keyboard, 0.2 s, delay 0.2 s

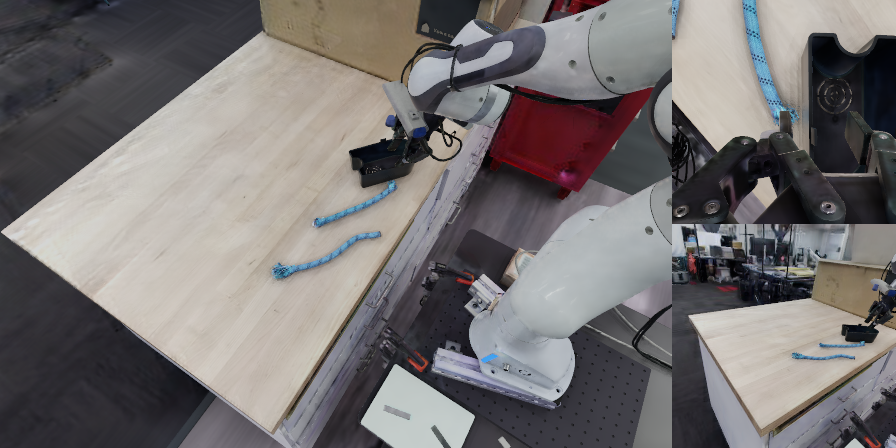R 145 727 706, -37 93 2, -31 -14 94, 45. Camera 841, 0 82 57, 100 0 0

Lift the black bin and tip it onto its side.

> a8 f18 x1
